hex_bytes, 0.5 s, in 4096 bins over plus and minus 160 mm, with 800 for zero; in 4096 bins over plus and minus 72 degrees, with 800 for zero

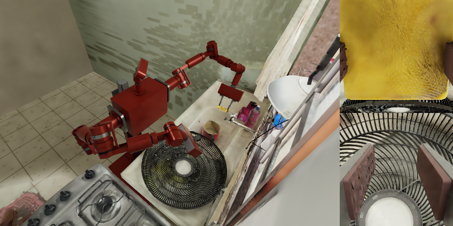R 161 806 534, 54 82 19, 35 -1 -94, 32. L 397 890 939, -30 88 -36, 79 2 -61, 63. Base. Head 42 34. Camera 997, 0 71 71, 100 0 0

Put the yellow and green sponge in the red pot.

800800800800800800A9D3997FDB4E87262C8BCC48800800800800800
